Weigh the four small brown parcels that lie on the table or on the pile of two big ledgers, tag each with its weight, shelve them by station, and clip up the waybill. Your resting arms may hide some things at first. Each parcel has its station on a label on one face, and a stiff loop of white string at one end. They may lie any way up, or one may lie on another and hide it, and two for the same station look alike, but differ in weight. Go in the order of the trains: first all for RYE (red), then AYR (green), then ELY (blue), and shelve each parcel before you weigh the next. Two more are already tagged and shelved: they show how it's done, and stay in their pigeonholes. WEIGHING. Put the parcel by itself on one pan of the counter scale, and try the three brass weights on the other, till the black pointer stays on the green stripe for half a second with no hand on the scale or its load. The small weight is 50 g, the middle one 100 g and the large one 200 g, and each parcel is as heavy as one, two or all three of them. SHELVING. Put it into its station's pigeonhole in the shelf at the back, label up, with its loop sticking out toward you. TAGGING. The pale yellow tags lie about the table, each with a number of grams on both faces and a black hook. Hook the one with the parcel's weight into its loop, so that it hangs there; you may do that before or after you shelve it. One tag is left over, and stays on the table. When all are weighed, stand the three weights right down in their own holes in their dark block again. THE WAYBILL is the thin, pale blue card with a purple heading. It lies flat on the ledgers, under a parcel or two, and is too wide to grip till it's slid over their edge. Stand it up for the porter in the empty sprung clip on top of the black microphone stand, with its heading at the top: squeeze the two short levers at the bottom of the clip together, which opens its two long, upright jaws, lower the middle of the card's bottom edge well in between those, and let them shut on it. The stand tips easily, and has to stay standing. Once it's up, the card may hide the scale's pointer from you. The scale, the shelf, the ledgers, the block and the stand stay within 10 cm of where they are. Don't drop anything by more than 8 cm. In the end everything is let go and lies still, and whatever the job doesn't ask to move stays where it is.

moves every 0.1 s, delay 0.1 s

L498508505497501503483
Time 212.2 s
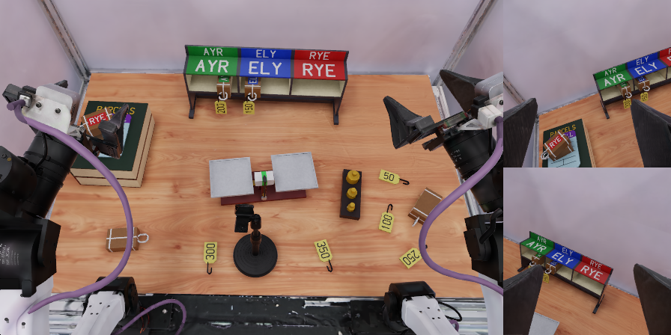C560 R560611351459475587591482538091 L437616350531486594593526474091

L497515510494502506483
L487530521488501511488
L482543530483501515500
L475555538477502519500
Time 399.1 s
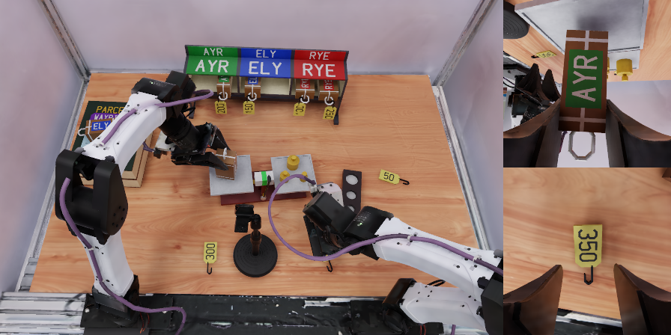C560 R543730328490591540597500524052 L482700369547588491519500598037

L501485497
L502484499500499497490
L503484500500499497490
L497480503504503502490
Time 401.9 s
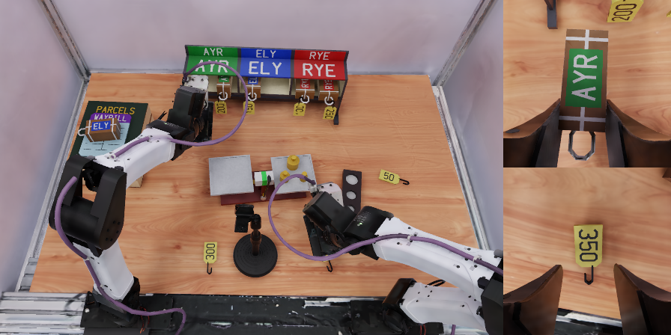C560 R542729328490591540597500524052 L462714405507565576600501491037

L496466529517495497490
L496467528517495497490
L497470525515495497490
L499476519513497497490
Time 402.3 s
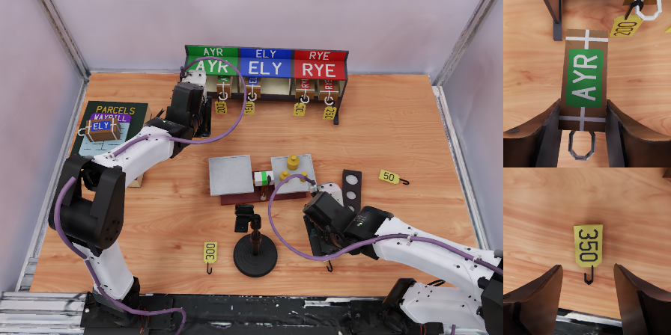C560 R542729328490591540597500524052 L461710409506560580600501493037

L502483514510498498490
L503487509507500498490
L503491506505500498490
L503495503503501499490
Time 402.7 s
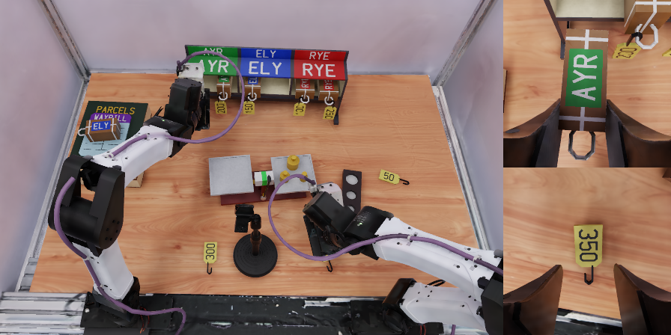C560 R542729328490591540597500524052 L461706413504554584600500495037

L503498501
L502500499
L501502498
L501502497
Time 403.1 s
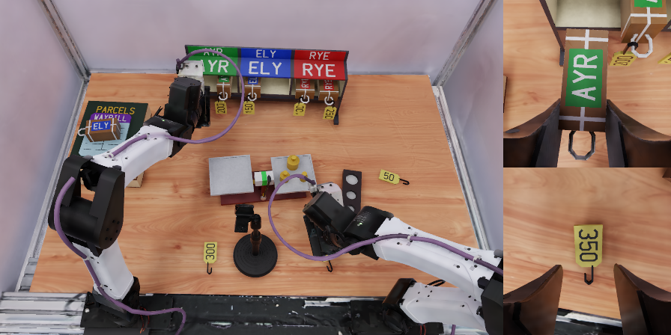C560 R542729328490591540597500524052 L461705414504551586600500495037

L501502497
L501502497
L501503498
L500503498
L500502498
L500503498
L501504507500499500490
L501505515501498500490
L501506522
L502507528502497500490
L501504528503497500490
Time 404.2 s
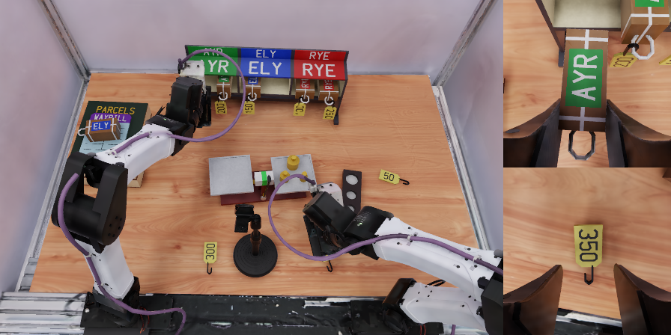C560 R542729328490591540597500524052 L462707416504552585600500495037

L500500526503496500490
L498497520503496500490
L497495516503497500490
L496496511503497500490
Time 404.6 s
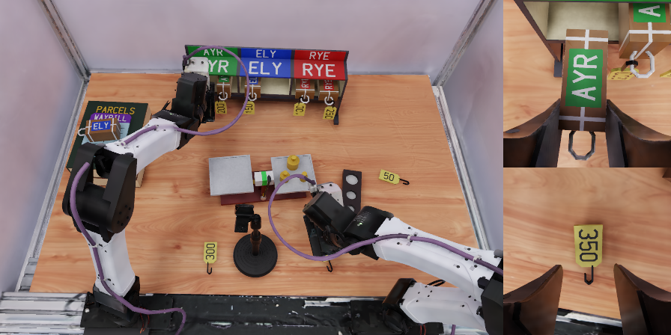C560 R542729328490591540597500524052 L463709420504552586600500496037

L495497509502497500490
L495497509502497500490
L495497509502497500490
L496497508502498500490
L498498506
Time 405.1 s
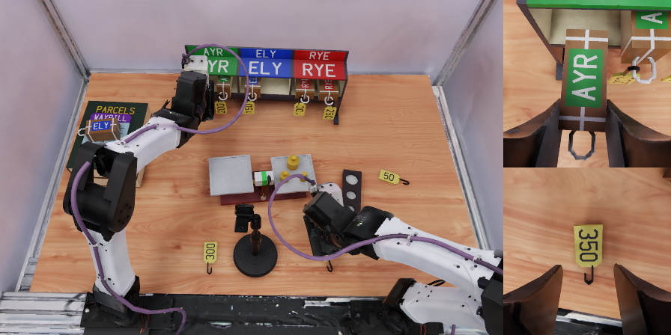C560 R542729328490591540597500524052 L463708422502551586600500497037

L499499503
hold
hold
hold
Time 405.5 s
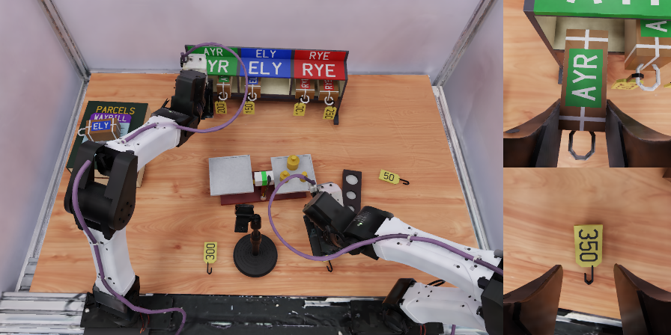C560 R542729328490591540597500524052 L462708423501550587600500498037

hold
L501501502
L501501504500500500490
L501502507
L500503507500500501490
L500503510
L500503513
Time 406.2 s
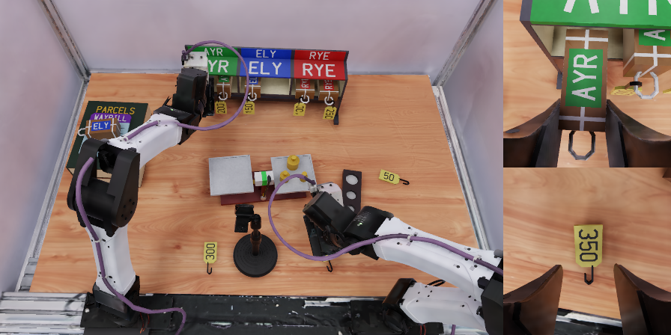C560 R542729328490591540597500524052 L462708425501549587600500498037

L500502517
L500502518
L499503518
L500505518
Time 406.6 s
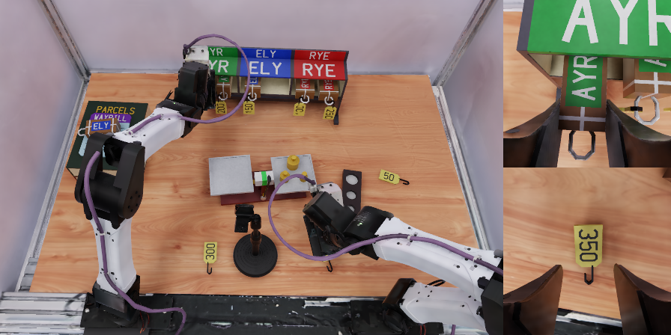C560 R542729328490591540597500524052 L463707432501547588600500499037

L501507515497501502490
L501508511496501502490
L501512506496501502490
L501513503495501501490
